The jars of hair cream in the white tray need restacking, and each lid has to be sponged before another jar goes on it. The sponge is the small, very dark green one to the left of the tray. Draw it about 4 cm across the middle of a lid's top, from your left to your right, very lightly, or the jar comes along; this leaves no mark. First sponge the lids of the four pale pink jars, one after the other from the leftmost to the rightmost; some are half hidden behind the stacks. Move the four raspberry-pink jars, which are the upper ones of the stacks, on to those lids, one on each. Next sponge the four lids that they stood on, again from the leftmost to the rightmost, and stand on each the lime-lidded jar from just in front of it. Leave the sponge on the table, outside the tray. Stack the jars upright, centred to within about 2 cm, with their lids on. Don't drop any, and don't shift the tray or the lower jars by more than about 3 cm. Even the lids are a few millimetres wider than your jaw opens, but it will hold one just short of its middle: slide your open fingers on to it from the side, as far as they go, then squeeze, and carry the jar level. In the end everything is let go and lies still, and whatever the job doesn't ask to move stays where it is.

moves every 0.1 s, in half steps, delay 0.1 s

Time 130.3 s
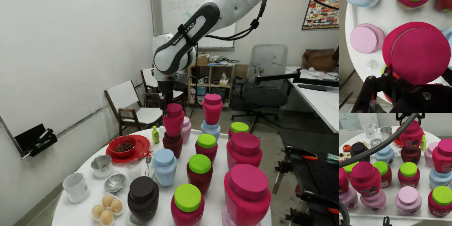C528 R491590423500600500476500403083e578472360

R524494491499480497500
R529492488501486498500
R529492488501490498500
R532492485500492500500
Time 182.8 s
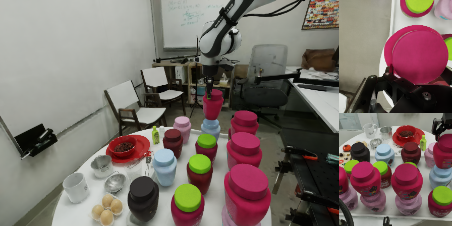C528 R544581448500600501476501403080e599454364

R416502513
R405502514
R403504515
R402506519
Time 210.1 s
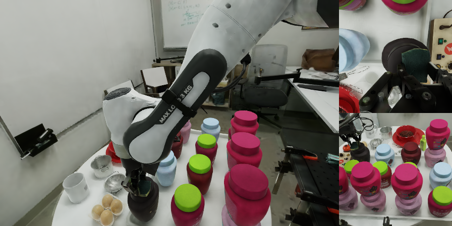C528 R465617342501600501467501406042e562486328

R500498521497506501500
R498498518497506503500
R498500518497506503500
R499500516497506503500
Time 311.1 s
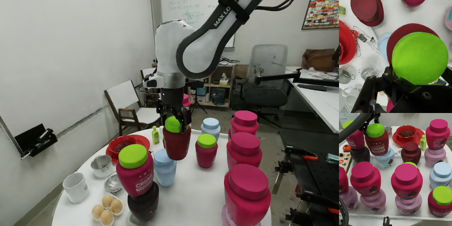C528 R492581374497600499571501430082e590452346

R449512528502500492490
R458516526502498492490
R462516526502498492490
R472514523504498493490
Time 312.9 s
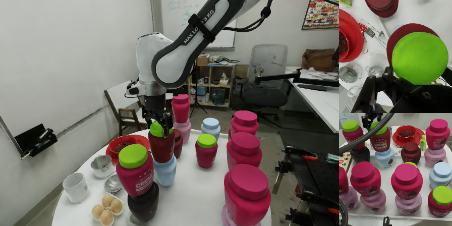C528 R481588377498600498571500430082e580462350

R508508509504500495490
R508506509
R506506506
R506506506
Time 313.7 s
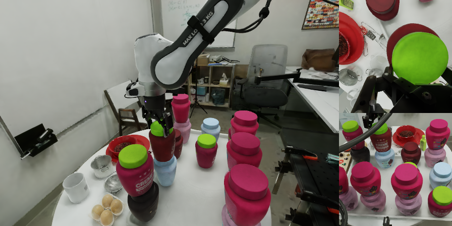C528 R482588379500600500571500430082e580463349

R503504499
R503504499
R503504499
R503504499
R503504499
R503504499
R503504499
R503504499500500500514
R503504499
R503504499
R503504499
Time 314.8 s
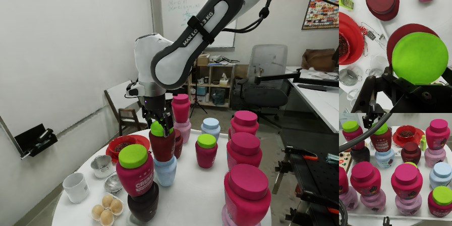C528 R482588379500600500571500430083e580463349

R503504499
R503504499
R503504499
R503504499
R503504499
R503504499
R498502493
R493502489
R488500486
R485500482
R479500481
R479498481
R479498481
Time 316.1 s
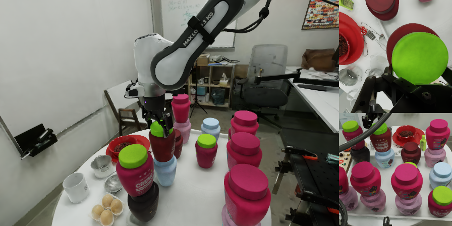C528 R481589378500600501571500430083e579463349

R480498483
R483498488
R482496490
R484496491
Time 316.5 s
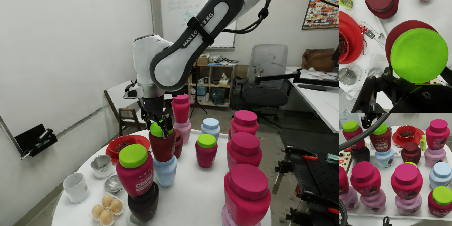C528 R481589377500600501571500430083e579463349

R486496491
R489496494
R492498498
hold
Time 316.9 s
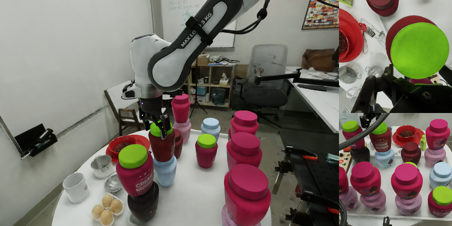C528 R479588376500600501572500430083e578464348

hold
hold
hold
hold
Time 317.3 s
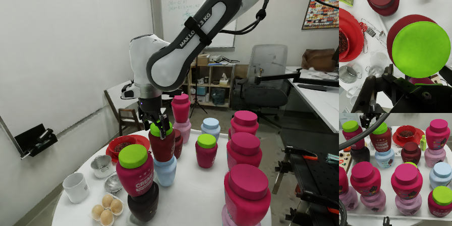C528 R479588376500600501572500430083e578464348

hold
R501480498
R497462495
R497434495
R500410494
R528412505
R556424516
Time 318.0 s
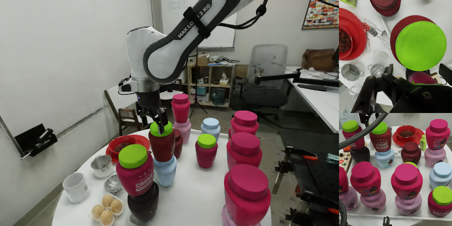C528 R477580377500600501571501430083e580462348

R582448526498502499500
R600468534
R608486537496500499500
R607494538
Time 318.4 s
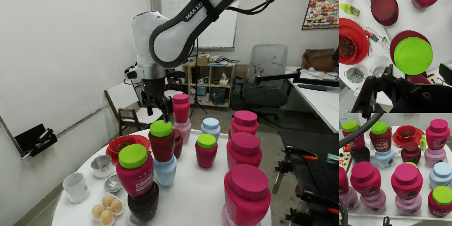C528 R488574383502600501569499428083e587455348

R601506539497498503500
R597516537498498506500
R590530533500500506500
R588540528500500506500
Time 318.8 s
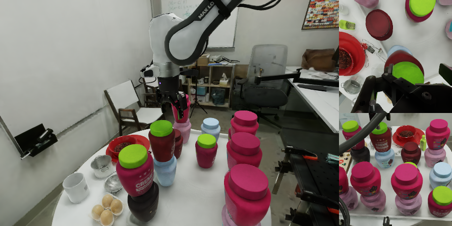C528 R500578390503600500568498426083e591452350

R581550522500498506500
R576556518500498506500
R570562516499498508500
R567564515499498508500
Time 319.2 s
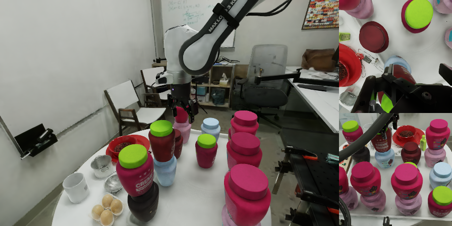C528 R510587394503600500567498425083e593452352

R562570516500498506500
R558576514500500506500
R552580514500500506500
R546576513500498506500
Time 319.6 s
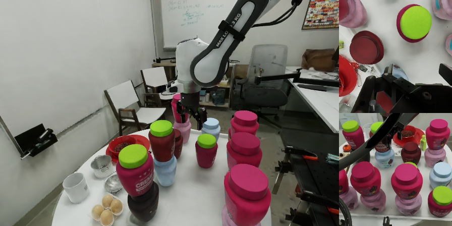C528 R518598396503600499565498424083e592454355

R537560510500498506500
R530548510500496506500
R527538509502496507500
R523534507502496507500
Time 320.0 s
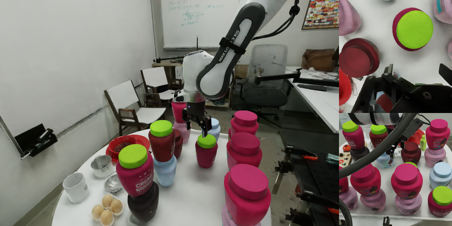C528 R523606397503600499565498424083e590457358

R523530507503496505500
R520526504503496505500
R517518505503496505500
R515516505503496505500
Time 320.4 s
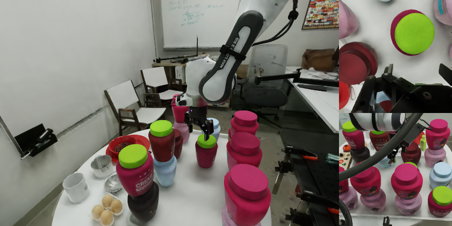C528 R524610397503600499564498423083e589459359

R515514505503494505500
R517516505503494505500
R517516505503494505500
R515512507503494505500
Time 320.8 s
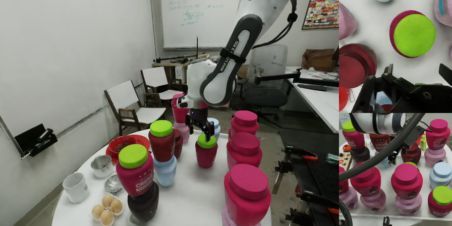C528 R526612397503600499564498423083e588460360

R513508506503494505500
R509502505503494505500
R509500505503496505500
R509498505503496505500
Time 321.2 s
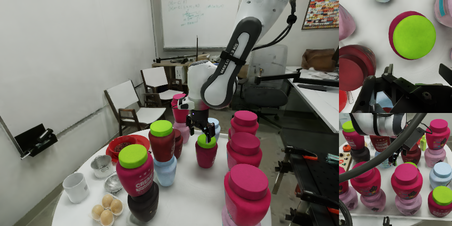C528 R526613397503600499564498423083e588460360

R507498504503496505500
R510498503501496504500
R508498501
R504496499
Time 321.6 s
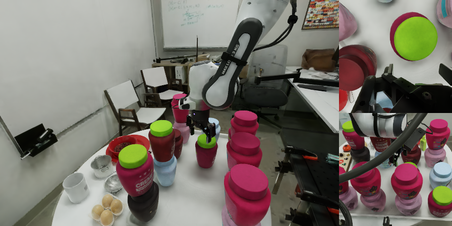C528 R527614398501600500566500425083e588460360

R501494496
R499494496
R497492495
R497494495
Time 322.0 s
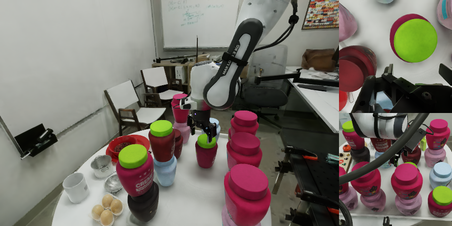C528 R527613399500600500566500425083e588460360

R497496495
R499498496
R501500496
hold
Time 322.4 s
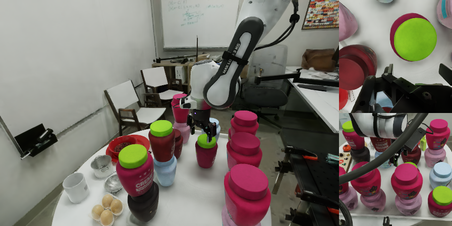C528 R527613398500600500566500425083e589460360

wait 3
R506516495500488500500
R512532489500476500500
R514548488500464500500
R514560490502460501500
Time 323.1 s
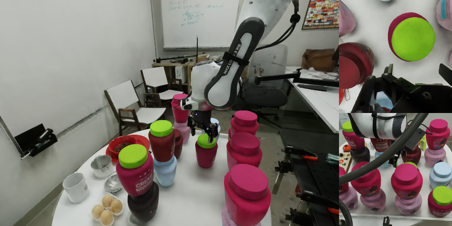C528 R529615396501600499573499432083e588461361

R509572497502460501500
R504574501502464501500
R498562506501474503500
R494546513501482503500
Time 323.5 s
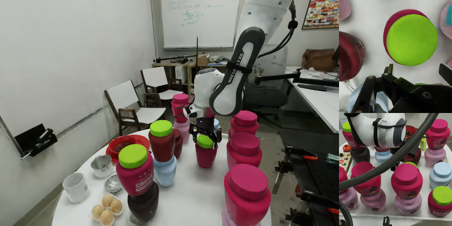C528 R532623394501600499583498444083e587464363

R490534518503490503500
R493522527503494503500
R497516530503496503500
R498512533
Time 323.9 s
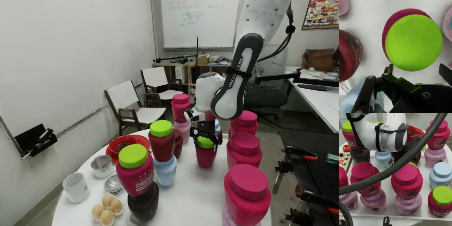C528 R532624395501600499584498446083e586465365

R499512531
R497512524
R500514521
R500514519
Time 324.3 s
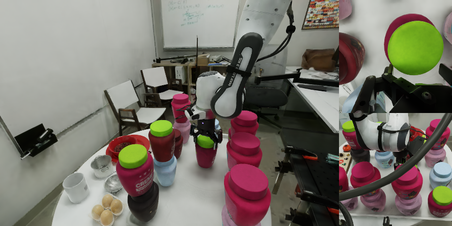C528 R532624397500600499584499446083e587466366

R500516519
R500516519
R500516521
R502516521
R502516521
R502516521
R502516520
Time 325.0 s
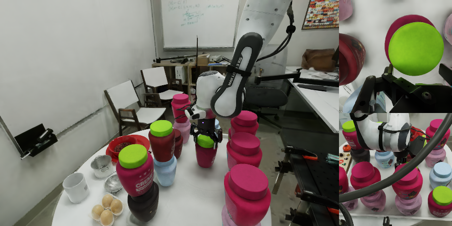C528 R533623398500600499584499446083e587466366

R502516520
R502516520
R504516520
R504516520
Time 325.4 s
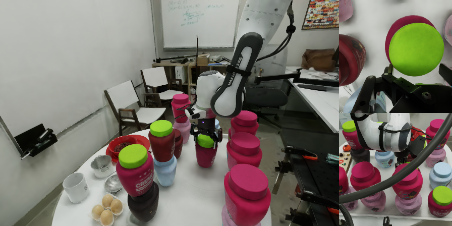C528 R533623399500600499584499446083e588466366

R504516520
R505516518
R505516518
R503518516
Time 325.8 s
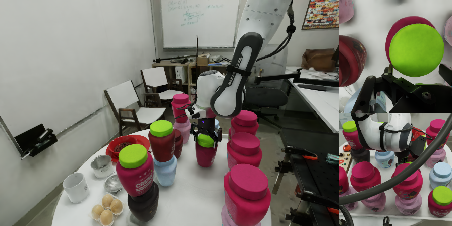C528 R533623399500600499584500446083e588466367

R503518516
R504518514
R503516509
R503514503
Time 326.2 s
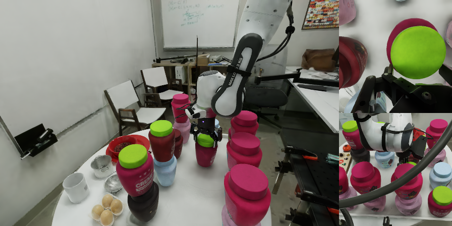C528 R533624401499600500585500448083e588467368

R503508499
R501504496
R501500496
R501498496
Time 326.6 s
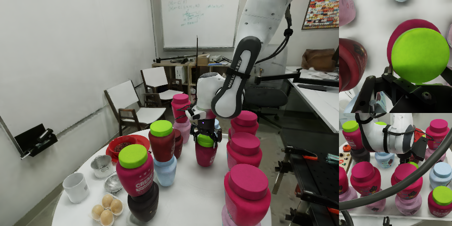C528 R533626402500600500585500447083e588468369

R501498496
R501498496
R501498496
R501498496
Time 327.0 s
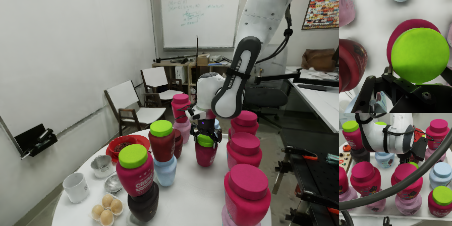C528 R533626401500600500585500447083e587468369

R501498496
R501498496
R501498496
R501498496
R500498494
R498496493
R497496495
R495496494
R495496496
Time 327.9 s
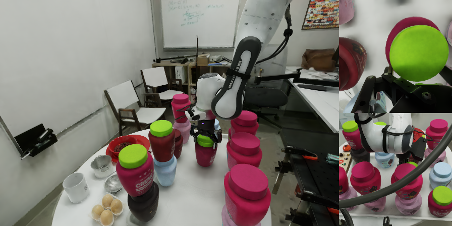C528 R533626401500600500585500447083e587468368

R495496496
R493496496
R494496498501502498500
R494494500501506498500
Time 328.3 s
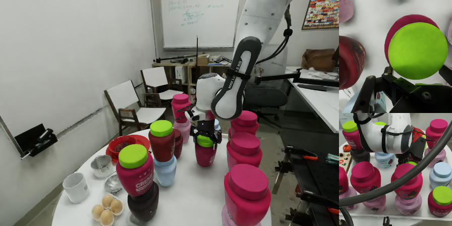C528 R533626399500600499584500446083e587468368

R492494504500508500500
R491494508500510500500
R493494510502512501500
R490494512502514501500
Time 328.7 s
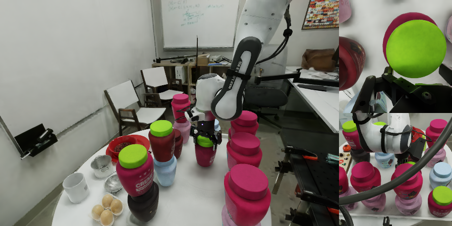C528 R532626399500600499582499443083e587468367

R490494512500514500500
R491494514500514500500
R491494516500514500500
R491494516500514500500
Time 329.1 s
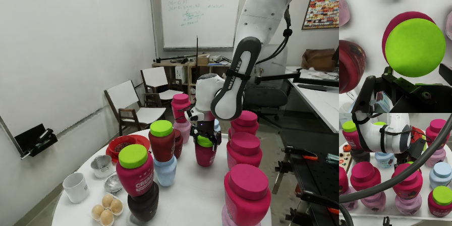C528 R532626399500600499579499439083e586468367

R491494516500514500500
R490494518500516500500
R490494518500516500500
R490496518500516500500
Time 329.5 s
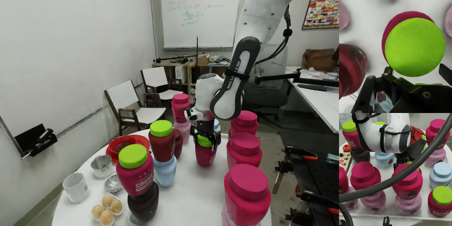C528 R532626399500600499575499434083e586468367

R490496518503512499500
R492496518503508499500
R495496517
R495496517
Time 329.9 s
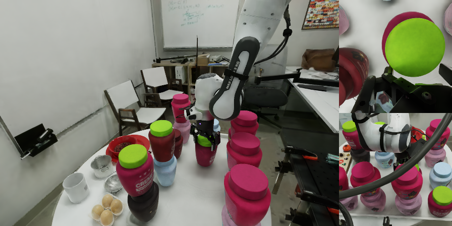C528 R532626399500600500573500432083e586468366

R495496517
R496496518
R496496518
R498496518
R499496516
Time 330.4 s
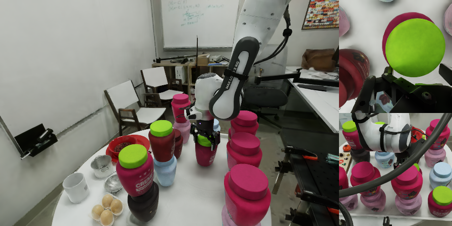C528 R532626400500600500572500430083e585468366

R498498512
R499500508
R500500506
R500500506
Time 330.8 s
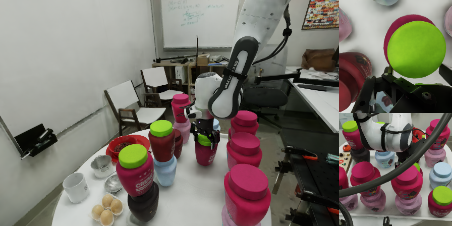C528 R532625402500600501571500430083e586468366

R500500506
R502500507
R502500507
R502500507
R503500505
R505500506
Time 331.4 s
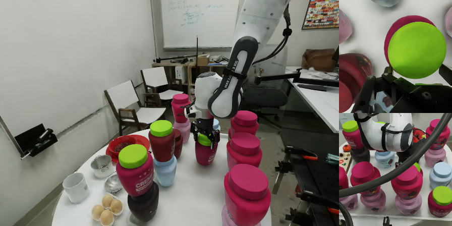C528 R532625402501600501571500430083e586468366

R505500506
R505502506
R505502504
R505502504
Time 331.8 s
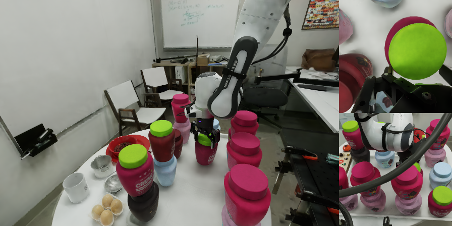C528 R532625403501600501572500430083e586468366

R505502504
R505502504
R507502504
R505502504
R506502502
R504502501
